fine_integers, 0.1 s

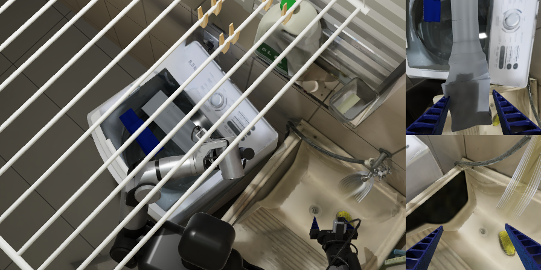R 339 -409 306, 73 33 -60, 38 -92 -3, 103. L 376 56 478, 22 22 -95, 91 -40 12, 67. Camera 14 -37 2201, 23 9 -97, 39 -92 0
33897,-40929,30608,-25924,-4969,-12890,10340,37565,5558,47752,-25362,-16846,-4689,6734

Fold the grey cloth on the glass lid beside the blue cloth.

33898,-40929,30609,-25924,-4969,-12890,10340,38047,6736,48322,-25189,-16861,-4903,2598
